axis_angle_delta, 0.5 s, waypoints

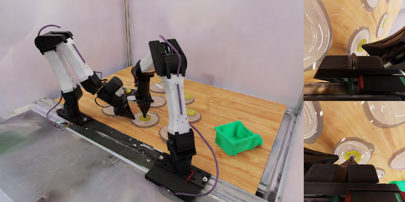R 201 20 28, 16 19 -97, 76 -65 0, 0. L 159 58 22, 58 -45 -68, 36 -60 71, 0. Camera -532 -560 621, 71 51 -49, 59 -81 0

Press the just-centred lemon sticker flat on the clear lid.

right position: 1.2 1.7 2.9; rotation: 0.86 -0.51 0.04 6.3
left position: 1.0 -1.7 3.0; rotation: -0.90 -0.43 0.04 7.4
